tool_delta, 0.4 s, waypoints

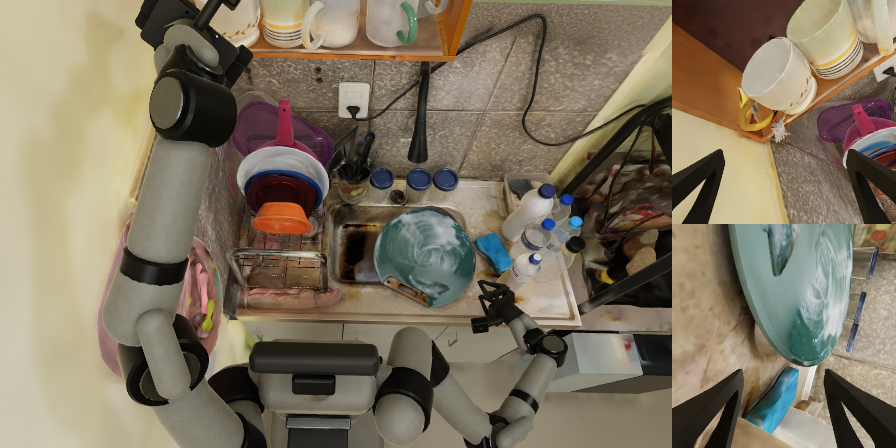R 434 1121 397, -42 46 78, -24 -89 40, 61. L -182 368 513, -4 45 89, 76 60 -27, 89. Camera 1190, 0 88 48, 100 -1 0

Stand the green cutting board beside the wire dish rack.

R494506560500501498501 L500500500
